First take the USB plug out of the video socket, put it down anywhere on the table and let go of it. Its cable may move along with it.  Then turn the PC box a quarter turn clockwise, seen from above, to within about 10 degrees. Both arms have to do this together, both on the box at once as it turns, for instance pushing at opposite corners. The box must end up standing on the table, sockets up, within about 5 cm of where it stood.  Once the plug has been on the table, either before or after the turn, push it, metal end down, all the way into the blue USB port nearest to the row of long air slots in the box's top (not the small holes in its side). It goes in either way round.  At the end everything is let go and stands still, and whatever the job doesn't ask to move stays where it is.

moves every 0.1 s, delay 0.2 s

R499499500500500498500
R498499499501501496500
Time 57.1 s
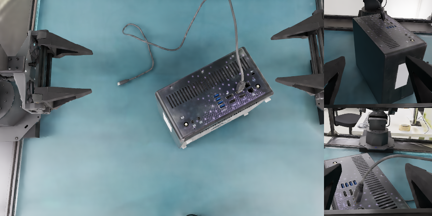C579 R541625298400502498498492600071 L457625295600507502503494400071

R495495498502500491495
R492489496501499488495
R489485495501497485491
R488484494502496483494
R488483493502495481491
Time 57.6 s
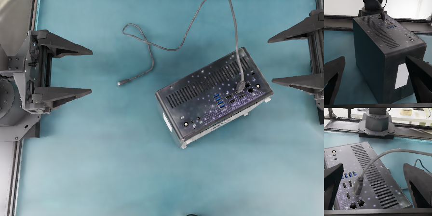C579 R540627297402519498496488599063 L457625295600506502503494400071

R488482495501496480494
R487483497501496480491
R487484498502496481494
R487486499501495481491
R487488499501495481494
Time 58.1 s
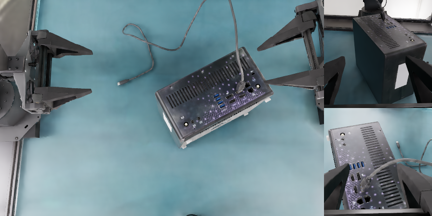C579 R535624294414551491483487598050 L457625295600506502503494400071

R487491501502495481491
R487494501502495482494
R487496502502496482492
R487497503502496481495
R487497503503496481494
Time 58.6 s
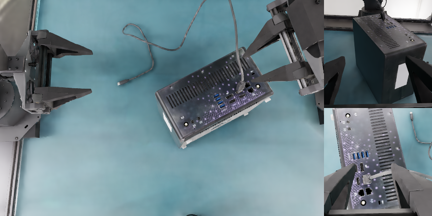C579 R530625293437576487470492595037 L457625295600506502503494400071

R487498504503496482500
R488499503503496482500
R489499502503496482500
R492499501503495481500
R495500499503495481500
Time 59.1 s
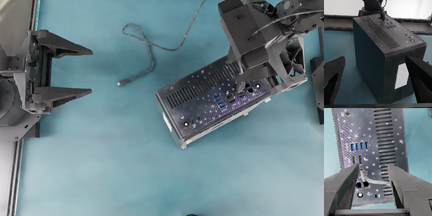C579 R526628294463592487462498593031 L457625295600506502503494400071

R498501496503495482500
R501502494503495482500
R504502493503494482500
R506502493503495482500
R507502495504495482500
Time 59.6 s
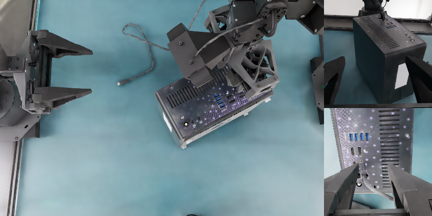C579 R525633293500600491455508589031 L457625295600506502503494400071

R508502496504495482500
R508501497503495483500
R507499499502496486500
R506497500502497489500
R504493500501498494500
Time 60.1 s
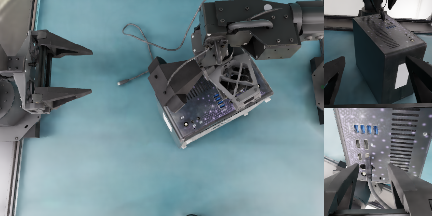C579 R527639292530595497453518587031 L457625295600506502503494400071

R504492499501498495500
R505493499501497494500
R506494499501497493500
R505493499501497495500
R504492499500498497500
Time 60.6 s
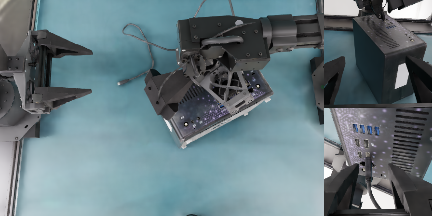C579 R528641292544590501453522586031 L457625295600506502503494400071

R503490500
R502489500
R502487500
R501487499
R502487499
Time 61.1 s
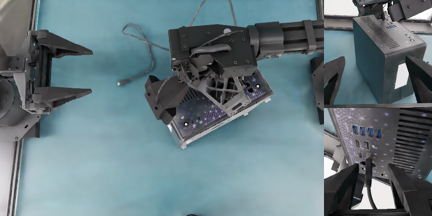C579 R529642292549587502453524585031 L457625295600506502503494400071

R502488499
R502490499
R502490499
R501491499
R501494499
